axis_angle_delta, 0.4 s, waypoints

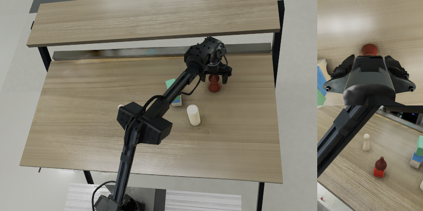R 395 -225 62, 0 -1 -100, -12 -99 1, 50. Camera -2 -249 766, 39 23 -89, 9 -97 -21

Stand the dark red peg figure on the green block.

position: 0.0 0.1 -0.2; rotation: 0.53 0.75 -0.39 0.9; gripper: 2.0
